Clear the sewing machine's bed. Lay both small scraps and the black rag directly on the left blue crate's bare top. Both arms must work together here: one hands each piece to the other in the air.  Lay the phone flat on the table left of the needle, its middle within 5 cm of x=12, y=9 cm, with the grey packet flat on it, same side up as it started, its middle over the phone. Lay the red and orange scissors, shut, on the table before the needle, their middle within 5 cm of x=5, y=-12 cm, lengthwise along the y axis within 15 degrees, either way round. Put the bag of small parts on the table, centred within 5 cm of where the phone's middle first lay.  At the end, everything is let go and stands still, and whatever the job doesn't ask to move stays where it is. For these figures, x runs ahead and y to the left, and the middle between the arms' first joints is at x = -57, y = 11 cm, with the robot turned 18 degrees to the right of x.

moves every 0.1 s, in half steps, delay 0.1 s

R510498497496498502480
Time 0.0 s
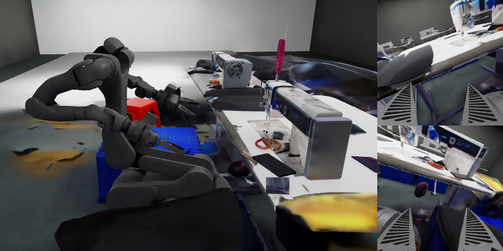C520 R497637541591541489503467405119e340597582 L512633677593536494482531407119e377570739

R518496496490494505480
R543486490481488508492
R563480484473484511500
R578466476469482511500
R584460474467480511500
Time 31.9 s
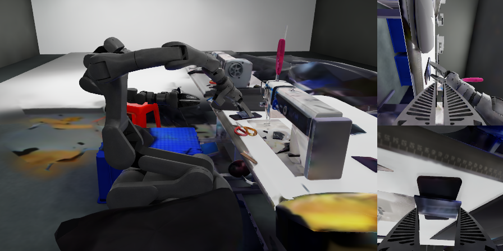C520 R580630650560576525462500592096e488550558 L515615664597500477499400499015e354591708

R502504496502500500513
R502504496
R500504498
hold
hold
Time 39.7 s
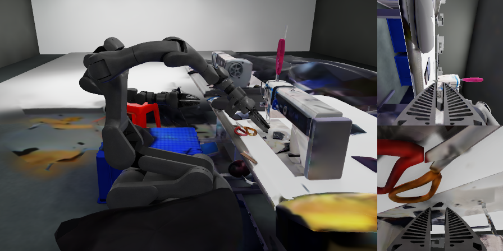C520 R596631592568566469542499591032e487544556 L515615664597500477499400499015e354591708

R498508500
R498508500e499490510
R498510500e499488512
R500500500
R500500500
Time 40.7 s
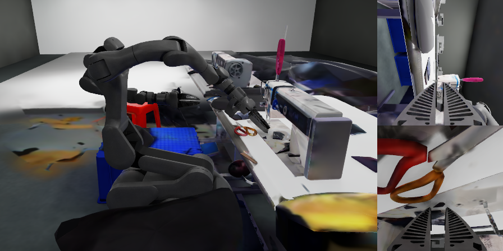C520 R595631591568567469542499591032e487543555 L515615664597500477499400499015e354591708

R498502504
R501504506
R501504508
R499504506
R496506504
R498506502
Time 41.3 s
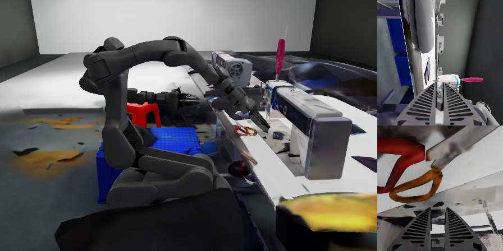C520 R596631591568566469543499591032e487544556 L515615664597500477499400499015e354591708

R498504502
R498506504
R498504502
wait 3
R500502500
R500504500
hold
hold
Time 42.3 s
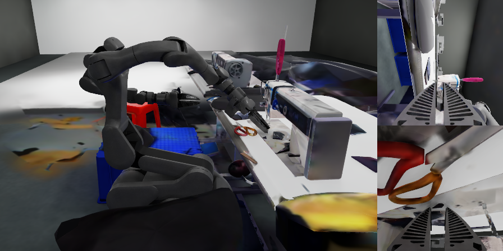C520 R595632592568566469542499591032e487544556 L515615664597500477499400499015e354591708

hold
hold
hold
R500502500
hold
hold
hold
hold
R500502500
hold
hold
hold
hold
hold
R500504500
R500504500
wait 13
R500500500
R502498498
R502500498
R500504498
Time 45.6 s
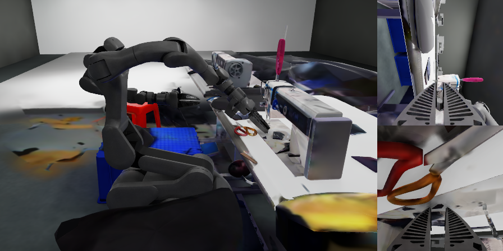C520 R596632592568566469542499591033e487545556 L515615664597500477499400499015e354591708

R500504500500500502495
R500502500500500502495e499492506
R498502500500500500494e499492506
R498500502500500500494
R498502500500500502494
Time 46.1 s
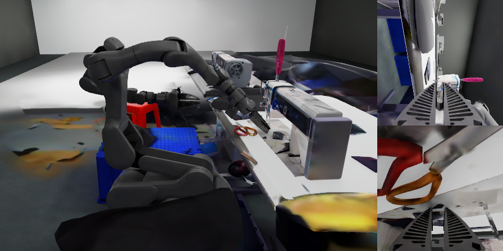C520 R596632591568566469542499591025e487544557 L515615664597500477499400499015e354591708

R496500502500500502494
R496500502502500502494
R496500502502502502494
R496500500500502502494
R496500500500500500495
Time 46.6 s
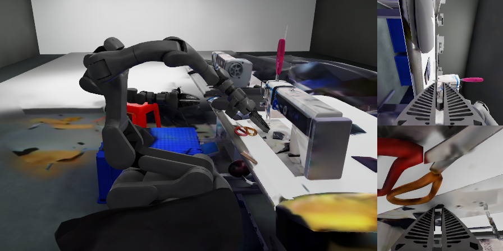C520 R596632591568566469542499591015e487544557 L515615664597500477499400499015e354591708

R496502500500500500495
R498500498500500502495
R498500498500500502507
hold
hold
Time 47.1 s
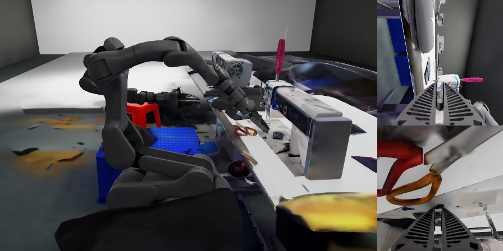C520 R596632592568566469542500591014e487544557 L515615664597500477499400499015e354592708

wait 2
R498496500
R498492500
R494480499 L509500485
R492470499 L517500470
R482458504 L537496444
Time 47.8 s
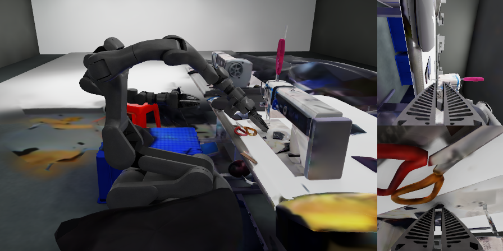C520 R594631591567567469542500591014e486541555 L516616662597500477500400500015e355595706

R473450509500496498500 L549492423
R458446524500482498500e477422472 L566486399
R449444533500470498500e470412457 L579486384
R444446544500454496500 L586480379
R445452550502442496500 L586480379
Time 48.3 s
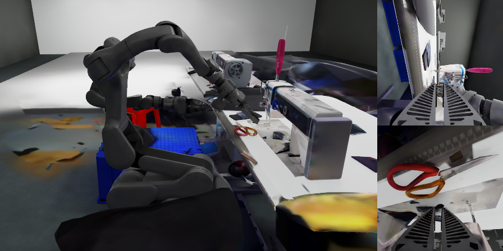C520 R583622598571568481526500596014e482528549 L530617636597501476501400499015e369617694

R464470526502464498500e466460443 L556484432e571552445
R492480503500490498500e488488477 L525488485e538520498
R504492500e500500498 L504496504e523508526
R480484522500474498500 L530500463
R480484522500474498500e479480470 L530500463e551524485
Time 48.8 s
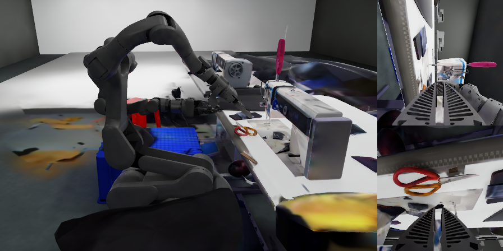C520 R576617604574567499503499600014e476519539 L539615622597500477500400499015e383628685

R492488503500492498500e489490487 L517492488e537514506
R506492501e500498500 L504496504e525506526
R506494501e500500500 Le525504528
R482484522500474498500 L530498463
R464478538500456498500 L549500451
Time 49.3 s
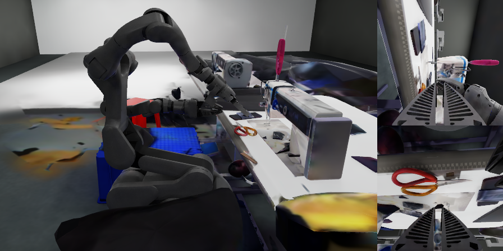C520 R573616606574567507492499600014e473517535 L543615618597500477500400499015e393632685

R472484519500474500500e473482467 L536492476e553516485
R476482519500474498500 L533492485
R476484522500472498500 L531498487
R479486514500478500500 L525498491
R491490509500488500500 L514500499
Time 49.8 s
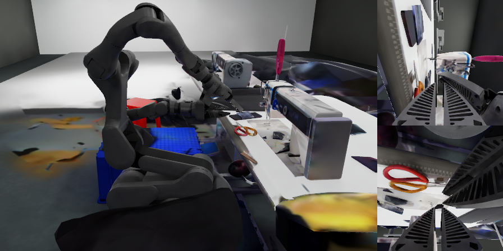C520 R565613613570567527465499594014e466513527 L552614611597500477499400499015e403635680

R498496500 L506500501
hold
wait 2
L506500499
L512500501
L520500500
